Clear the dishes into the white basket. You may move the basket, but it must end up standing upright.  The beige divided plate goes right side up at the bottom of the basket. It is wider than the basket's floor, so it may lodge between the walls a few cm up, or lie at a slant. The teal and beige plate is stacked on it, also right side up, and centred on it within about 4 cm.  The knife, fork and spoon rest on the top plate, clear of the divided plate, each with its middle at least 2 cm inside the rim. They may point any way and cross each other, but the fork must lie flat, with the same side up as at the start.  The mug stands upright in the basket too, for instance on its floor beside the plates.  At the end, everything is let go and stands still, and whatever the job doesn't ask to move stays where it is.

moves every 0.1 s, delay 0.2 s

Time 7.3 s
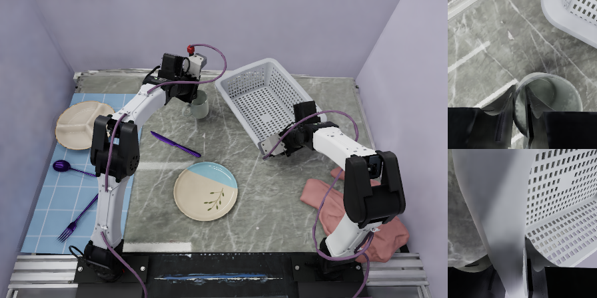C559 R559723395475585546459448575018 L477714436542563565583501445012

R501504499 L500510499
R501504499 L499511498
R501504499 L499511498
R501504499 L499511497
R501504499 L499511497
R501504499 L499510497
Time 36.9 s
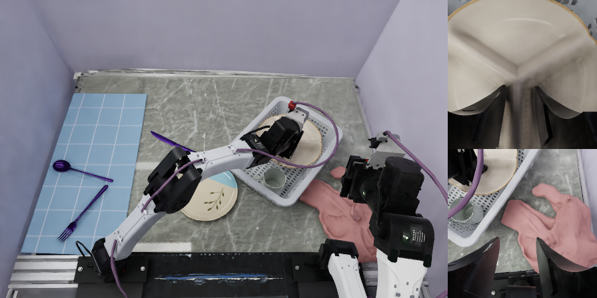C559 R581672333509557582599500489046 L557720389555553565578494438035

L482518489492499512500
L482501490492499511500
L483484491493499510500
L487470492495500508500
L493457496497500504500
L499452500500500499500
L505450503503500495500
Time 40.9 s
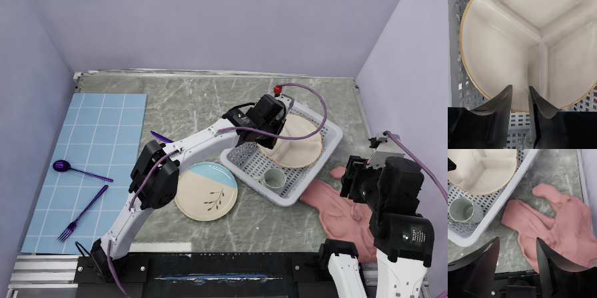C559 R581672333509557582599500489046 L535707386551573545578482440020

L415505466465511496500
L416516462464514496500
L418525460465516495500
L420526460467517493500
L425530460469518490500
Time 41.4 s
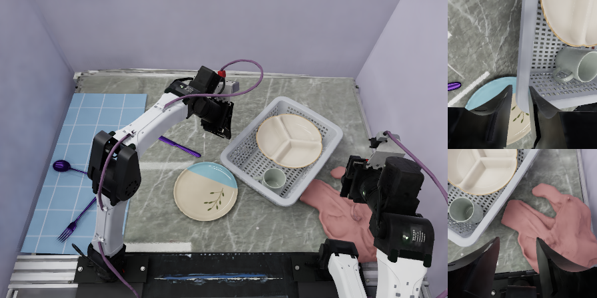C559 R581672333509557582599500489046 L498706384556582516576458451020

L430534461470518488500
L440546463470516488500
L447557464469514488500
L463555464472511489500
L476546466476509489500
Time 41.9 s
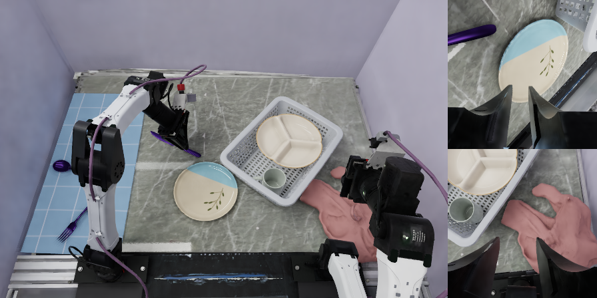C559 R581672333509557582599500489046 L468720380562578487567439458020

L493528468482507490500
L504515472486505491500
L509504475489504492500
L509499480490502493500
L509498483490502494500
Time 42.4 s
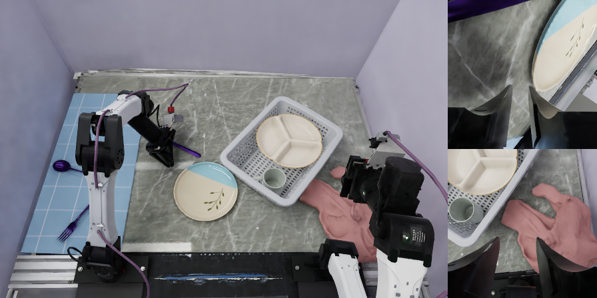C559 R581672333509557582599500489046 L459734374564572472562431463020

L509498483490501494500
L509498483490501495500
L509498483490501495500
L507498484490501496500
L505499487492501497500
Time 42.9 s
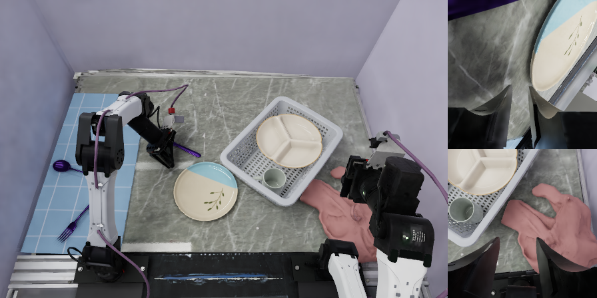C559 R581672333509557582599500489046 L460733374566570471560429464020

L502498491494500498500
L500497496
L500497499
hold
hold
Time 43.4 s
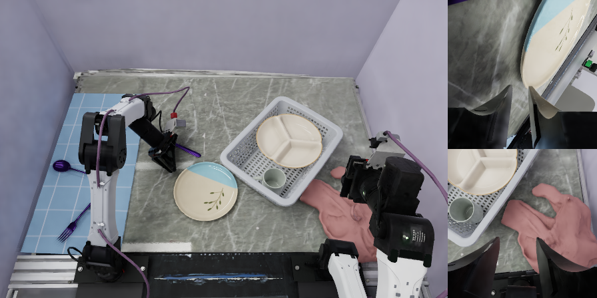C559 R581672333509557582599500489046 L462733370568565465557424469020

L499500502
L499500502
L499500502
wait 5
L502505503503499501500
L505510505504499501500
L509515501503499501500
L513517497
L514516494500500500500
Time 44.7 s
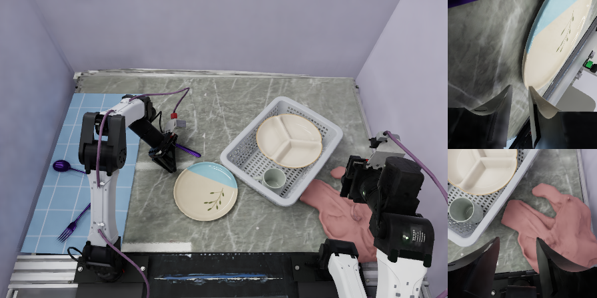C559 R581672333509557582599500489046 L462735370568566467557425468020

L514513495
L512510498
L512512498501499500500
L513512496
L513511495503501502500
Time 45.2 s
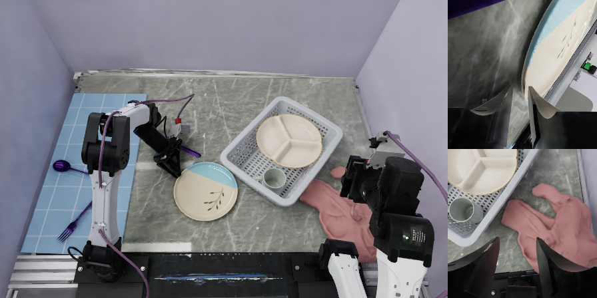C559 R581672333509557582599500489046 L466738367569563465557423472019

L512511496504502503500
L510510498505503503500
L505510501506503503481
L502510502506502503481
L502509503506502503489
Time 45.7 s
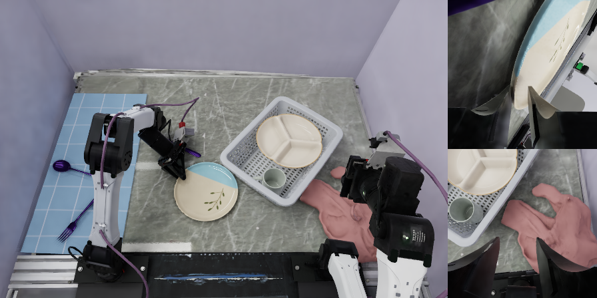C559 R581672333509557582599500489046 L470738365569562464556422474011

L501507503505501503495
L500507502504501503495
L500506502504501503495
L500496497501502502495
L499487493499502501495
L496474493499502500495
L494462494498502498495
L491454496498501498495
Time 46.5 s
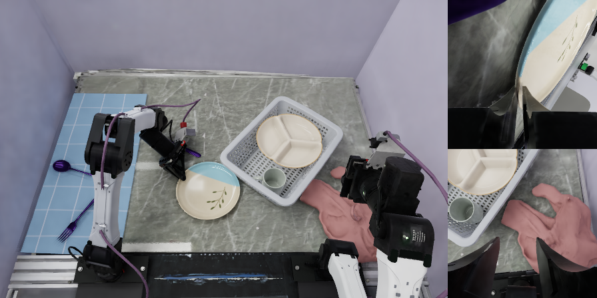C559 R581672333509557582599500489046 L471739365569563464556422471006

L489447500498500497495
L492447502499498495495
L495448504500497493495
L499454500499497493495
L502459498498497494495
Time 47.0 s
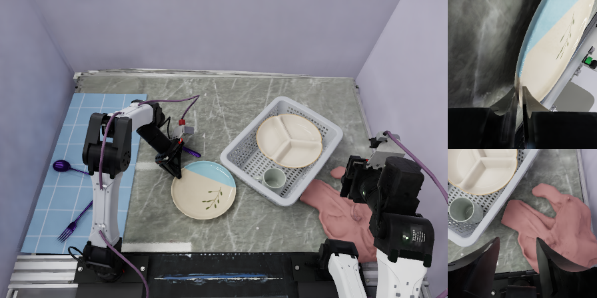C559 R581672333509557582599500489046 L466734365566565462556424468005

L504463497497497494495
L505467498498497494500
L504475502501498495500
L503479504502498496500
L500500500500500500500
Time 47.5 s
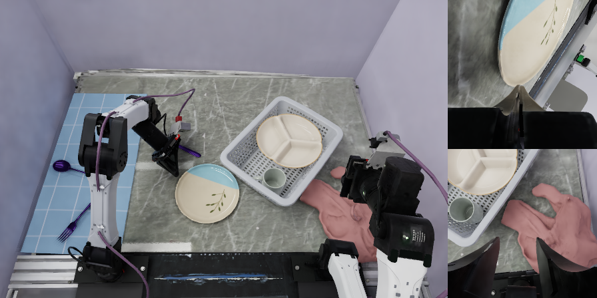C559 R581672333509557582599500489046 L466728364569561461555421472000

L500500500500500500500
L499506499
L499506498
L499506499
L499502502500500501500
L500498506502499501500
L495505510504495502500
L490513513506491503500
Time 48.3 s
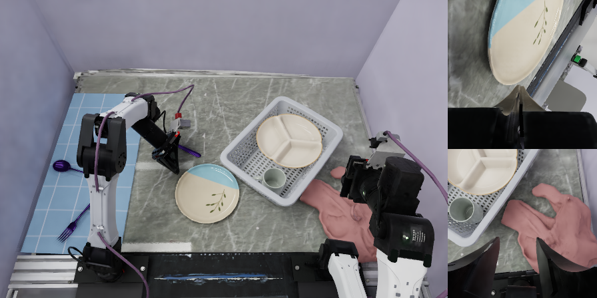C559 R581672333509557582599500489046 L467725364570561462554421471000

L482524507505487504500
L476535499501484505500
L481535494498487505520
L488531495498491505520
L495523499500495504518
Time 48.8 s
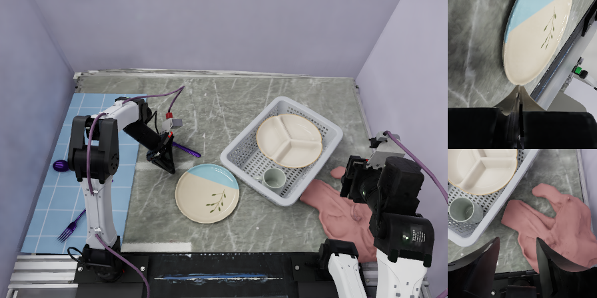C559 R581672333509557582599500489046 L461729364573563473559422477002

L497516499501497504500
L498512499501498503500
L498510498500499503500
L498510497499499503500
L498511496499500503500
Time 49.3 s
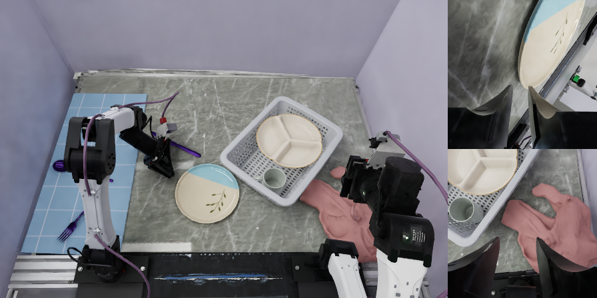C559 R581672333509557582599500489046 L461732365573564477560423478020

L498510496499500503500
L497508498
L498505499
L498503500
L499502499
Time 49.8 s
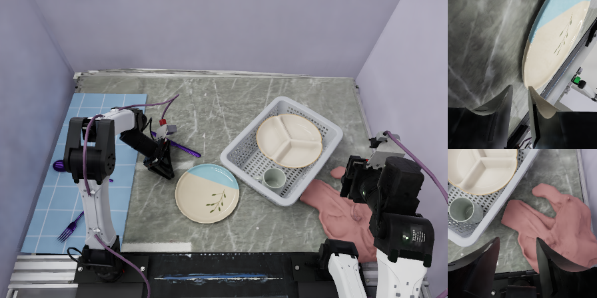C559 R581672333509557582599500489046 L460734364572565477562424479020

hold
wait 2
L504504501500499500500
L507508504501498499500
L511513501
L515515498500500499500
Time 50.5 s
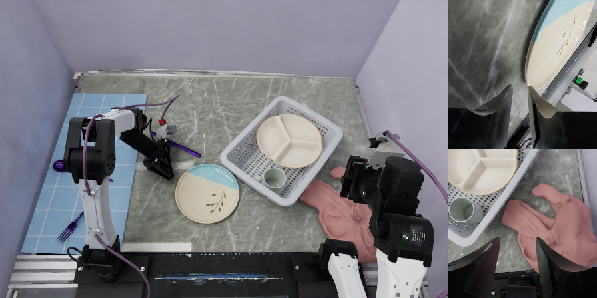C559 R581672333509557582599500489046 L460735365572566478563425480020

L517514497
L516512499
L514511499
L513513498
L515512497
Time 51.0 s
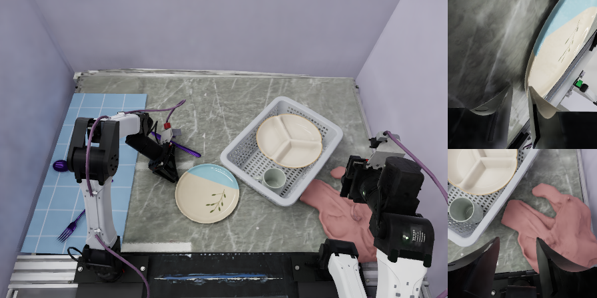C559 R581672333509557582599500489046 L464738363572566477563425481020

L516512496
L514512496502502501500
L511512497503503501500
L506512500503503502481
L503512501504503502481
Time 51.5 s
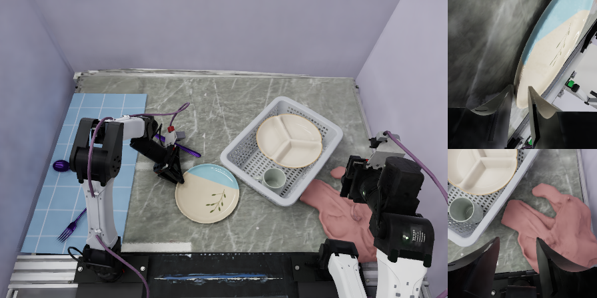C559 R581672333509557582599500489046 L469738361574563476561422485019

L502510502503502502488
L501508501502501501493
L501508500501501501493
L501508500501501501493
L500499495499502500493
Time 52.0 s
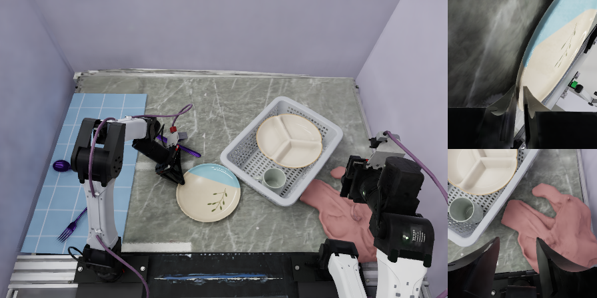C559 R581672333509557582599500489046 L470739361573564477562423482007

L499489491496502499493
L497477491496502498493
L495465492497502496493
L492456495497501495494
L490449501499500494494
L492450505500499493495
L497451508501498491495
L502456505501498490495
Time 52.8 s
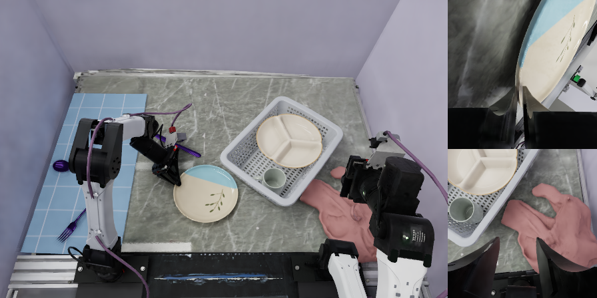C559 R581672333509557582599500489046 L466735359570566473563425480006

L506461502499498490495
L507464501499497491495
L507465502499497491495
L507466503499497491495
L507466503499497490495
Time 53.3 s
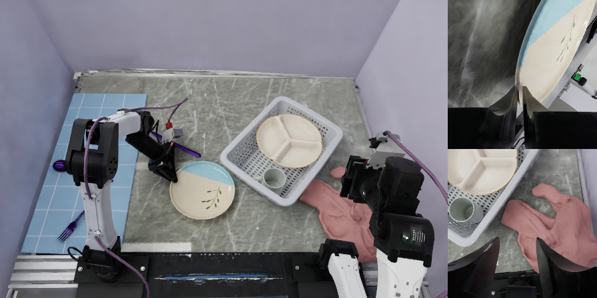C559 R581672333509557582599500489046 L464733360570566474563425479006

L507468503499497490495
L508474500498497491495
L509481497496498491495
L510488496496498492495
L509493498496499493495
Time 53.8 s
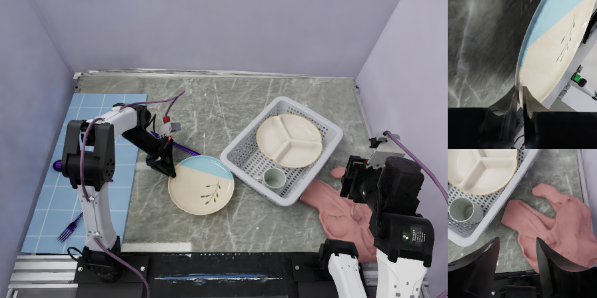C559 R581672333509557582599500489046 L464726361572566476562425478006

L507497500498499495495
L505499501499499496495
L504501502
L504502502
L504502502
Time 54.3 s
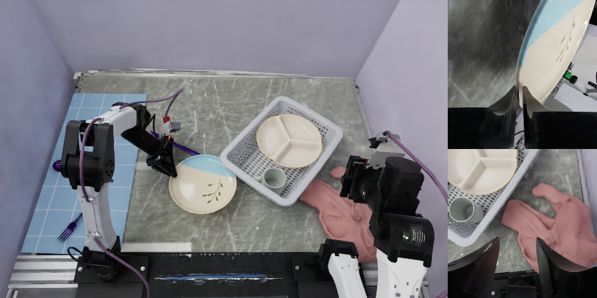C559 R581672333509557582599500489046 L465724360574562475559421481006

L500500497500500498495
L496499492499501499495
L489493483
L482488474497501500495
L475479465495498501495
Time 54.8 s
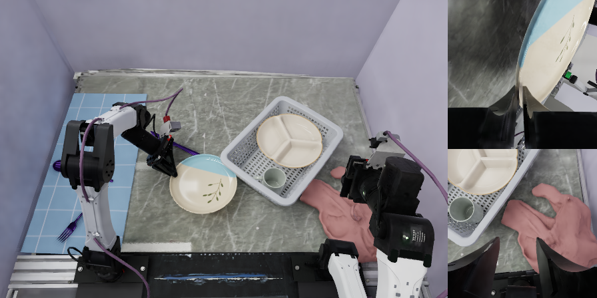C559 R581672333509557582599500489046 L465723360576560475557420480006

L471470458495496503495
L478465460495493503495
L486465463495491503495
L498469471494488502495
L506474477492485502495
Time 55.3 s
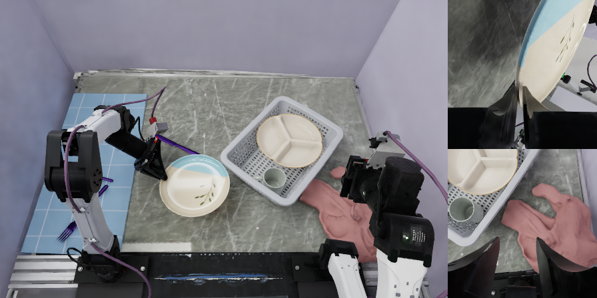C559 R581672333509557582599500489046 L458712352579558482556419483006

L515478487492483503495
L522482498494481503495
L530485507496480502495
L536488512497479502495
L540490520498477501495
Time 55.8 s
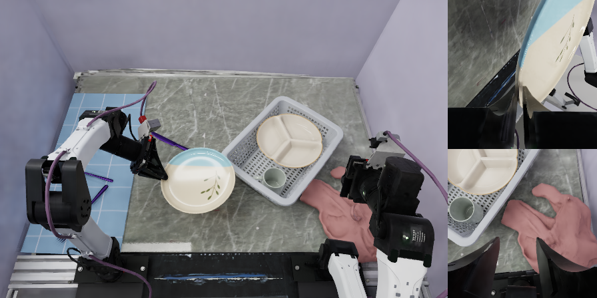C559 R581672333509557582599500489046 L464700347582557495557418495006

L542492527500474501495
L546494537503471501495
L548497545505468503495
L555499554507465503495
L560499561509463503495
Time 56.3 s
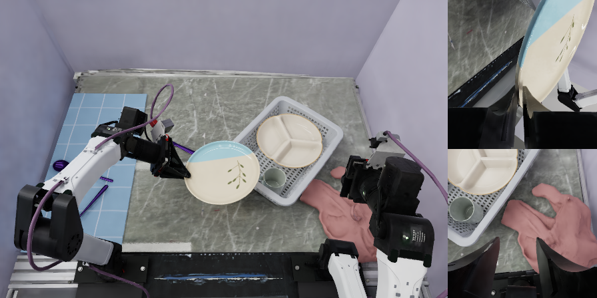C559 R581672333509557582599500489046 L482695346583555504554417513006

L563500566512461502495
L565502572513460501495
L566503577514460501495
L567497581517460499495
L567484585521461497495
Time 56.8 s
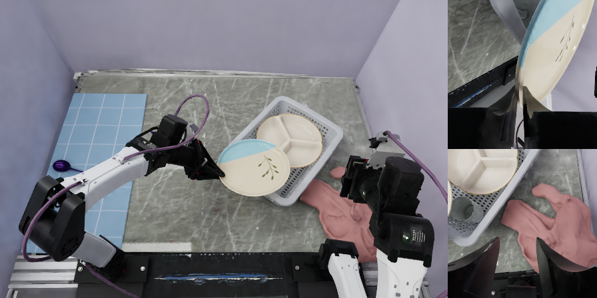C559 R581672333509557582599500489046 L505704349574565515559426533006

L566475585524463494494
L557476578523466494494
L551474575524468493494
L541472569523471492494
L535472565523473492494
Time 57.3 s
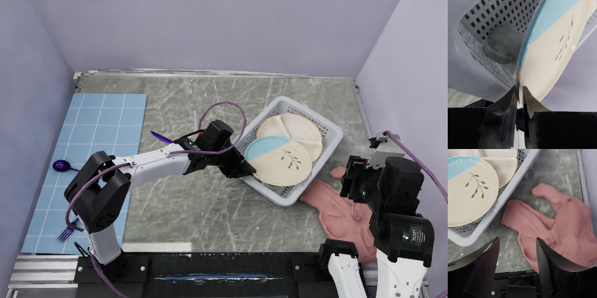C559 R581672333509557582599500489046 L528711359565571528557430544006

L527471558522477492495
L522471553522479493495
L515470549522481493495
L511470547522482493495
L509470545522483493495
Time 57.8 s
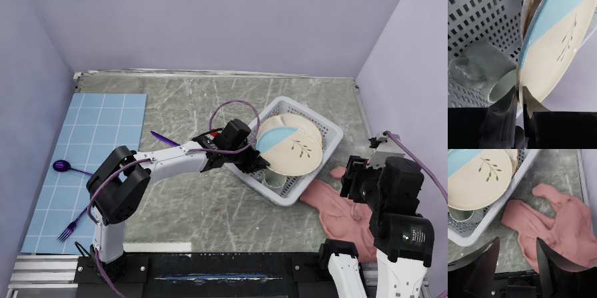C559 R581672333509557582599500489046 L535712364562570535553430548006

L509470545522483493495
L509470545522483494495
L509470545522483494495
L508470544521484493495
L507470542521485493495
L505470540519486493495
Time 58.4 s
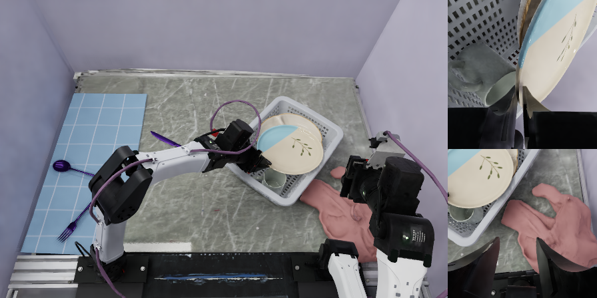C559 R581672333509557582599500489046 L537712365561570538552429547006

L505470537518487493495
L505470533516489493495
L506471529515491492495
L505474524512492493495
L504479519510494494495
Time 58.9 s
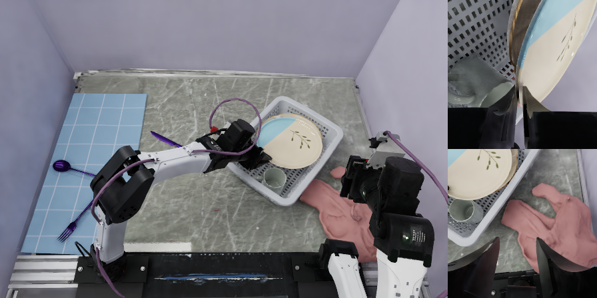C559 R581672333509557582599500489046 L537710370559566547549425545006

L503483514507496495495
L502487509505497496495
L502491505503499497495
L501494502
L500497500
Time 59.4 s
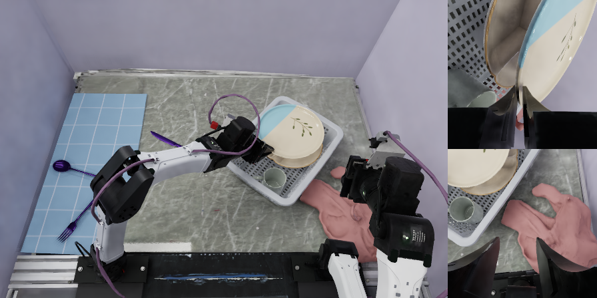C559 R581672333509557582599500489046 L538706375559559555543419540006

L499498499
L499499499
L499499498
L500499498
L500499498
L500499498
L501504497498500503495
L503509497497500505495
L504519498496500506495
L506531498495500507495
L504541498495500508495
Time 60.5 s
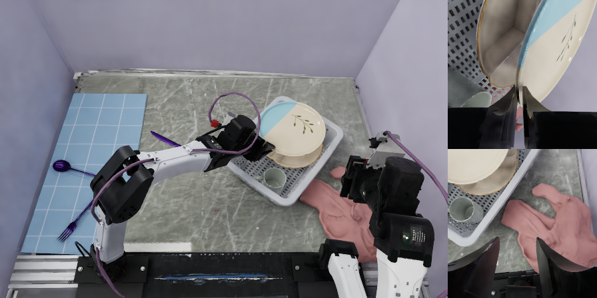C559 R581672333509557582599500489046 L539703375559558556542419540006

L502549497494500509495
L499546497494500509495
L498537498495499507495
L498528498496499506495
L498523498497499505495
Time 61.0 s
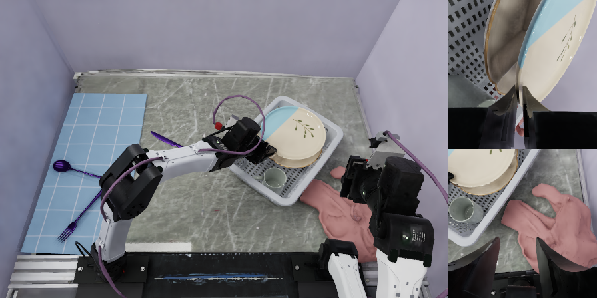C559 R581672333509557582599500489046 L541711375557562553546422542006

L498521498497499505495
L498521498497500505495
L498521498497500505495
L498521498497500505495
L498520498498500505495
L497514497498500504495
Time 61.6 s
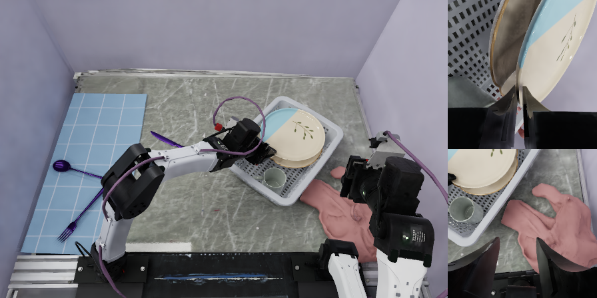C559 R581672333509557582599500489046 L541713375557563553546423543006

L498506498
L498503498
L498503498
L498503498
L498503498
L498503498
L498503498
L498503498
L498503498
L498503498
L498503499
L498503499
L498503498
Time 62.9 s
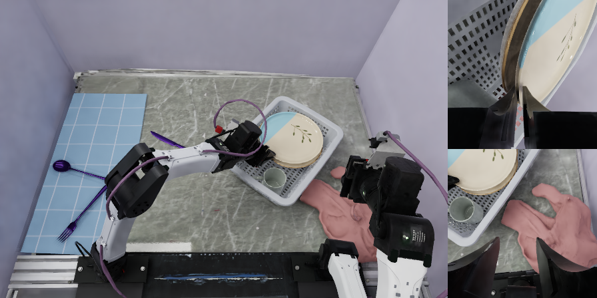C559 R581672333509557582599500489046 L541716375555565552548424544006

L498503499
L499503499
L499503499
L499503499
L499502499500500501514
L499502499500500501513
L499502499500500500511
L498504498
L497505498
L497505498
L491503492498500502500
